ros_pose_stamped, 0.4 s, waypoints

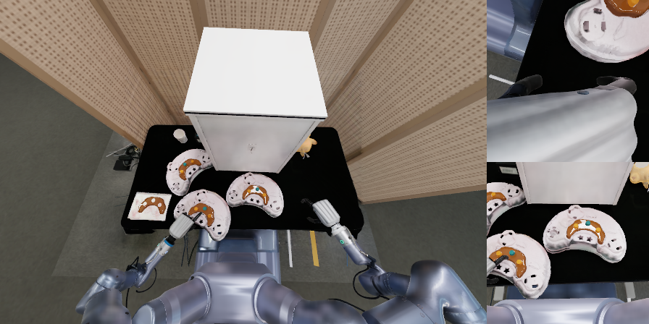R 268 -351 150, 3 41 -91, 93 31 17, 73, tips 3 90 126, -6 149 141, -14 88 86, -30 82 72, -47 87 66. L 223 219 35, 20 -42 -89, 80 -45 39, 78, tips -14 92 132, -9 154 140, 8 84 88, 24 83 75, 41 91 65. Camera 222 -24 901, 37 -1 -93, 0 -100 2
right_pose: {position: {x: 0.2676, y: -0.3513, z: 0.1500}, orientation: {x: -0.557, y: -0.804, z: -0.182, w: 0.106}}
right_gripper: {position: 0.0730}
right_thumb: {thumb_x: 0.0033, thumb_y: 0.0897, thumb_z: 0.1261}
right_index: {index_x: -0.0057, index_y: 0.1490, index_z: 0.1408}
right_middle: {middle_x: -0.0137, middle_y: 0.0882, middle_z: 0.0857}
right_ring: {ring_x: -0.0295, ring_y: 0.0820, ring_z: 0.0725}
right_little: {little_x: -0.0470, little_y: 0.0873, little_z: 0.0665}
left_pose: {position: {x: 0.2235, y: 0.2192, z: 0.0352}, orientation: {x: 0.851, y: 0.468, z: -0.011, w: 0.238}}
left_gripper: {position: 0.0777}
left_thumb: {thumb_x: -0.0138, thumb_y: 0.0915, thumb_z: 0.1323}
left_index: {index_x: -0.0088, index_y: 0.1544, index_z: 0.1405}
left_middle: {middle_x: 0.0083, middle_y: 0.0841, middle_z: 0.0884}
left_ring: {ring_x: 0.0238, ring_y: 0.0835, ring_z: 0.0748}
left_little: {little_x: 0.0409, little_y: 0.0910, little_z: 0.0651}

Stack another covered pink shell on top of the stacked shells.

right_pose: {position: {x: 0.2675, y: -0.3516, z: 0.1500}, orientation: {x: -0.557, y: -0.804, z: -0.182, w: 0.106}}
right_gripper: {position: 0.0777}
right_thumb: {thumb_x: 0.0034, thumb_y: 0.0903, thumb_z: 0.1256}
right_index: {index_x: -0.0058, index_y: 0.1483, index_z: 0.1408}
right_little: {little_x: -0.0470, little_y: 0.0873, little_z: 0.0666}
left_pose: {position: {x: 0.2225, y: 0.2201, z: 0.0321}, orientation: {x: 0.852, y: 0.469, z: -0.013, w: 0.231}}
left_gripper: {position: 0.0792}
left_thumb: {thumb_x: -0.0138, thumb_y: 0.0921, thumb_z: 0.1318}
left_index: {index_x: -0.0086, index_y: 0.1536, index_z: 0.1406}
